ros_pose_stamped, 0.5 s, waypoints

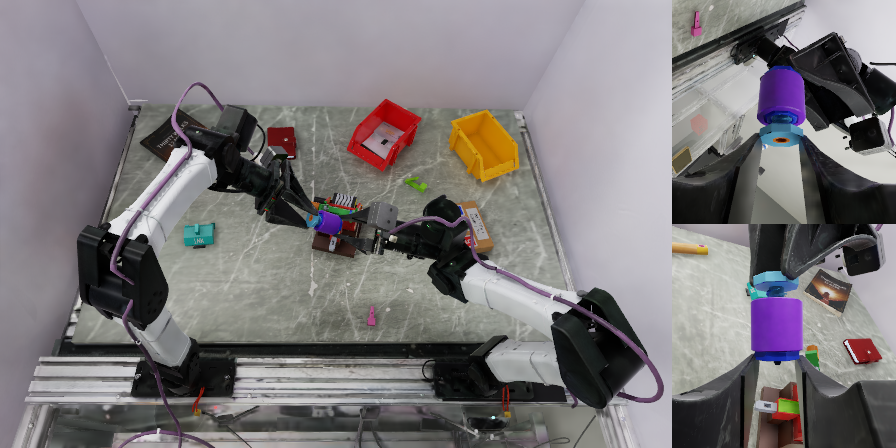R 240 -5 218, 23 97 -2, 89 -20 40, 33. L 243 59 254, -10 -85 -52, 32 -52 79, 32. Camera -200 28 953, 52 -3 -85, 0 -100 3
right_pose: {position: {x: 0.2402, y: -0.0053, z: 0.2184}, orientation: {x: -0.455, y: -0.549, z: -0.628, w: 0.313}}
right_gripper: {position: 0.0325}
left_pose: {position: {x: 0.2432, y: 0.0588, z: 0.2538}, orientation: {x: 0.864, y: 0.120, z: -0.123, w: 0.472}}
left_gripper: {position: 0.0321}

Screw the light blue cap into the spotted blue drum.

right_pose: {position: {x: 0.2396, y: -0.0036, z: 0.2203}, orientation: {x: -0.454, y: -0.547, z: -0.630, w: 0.313}}
right_gripper: {position: 0.0000}
left_pose: {position: {x: 0.2430, y: 0.0544, z: 0.2497}, orientation: {x: 0.863, y: 0.117, z: -0.127, w: 0.474}}
left_gripper: {position: 0.0000}
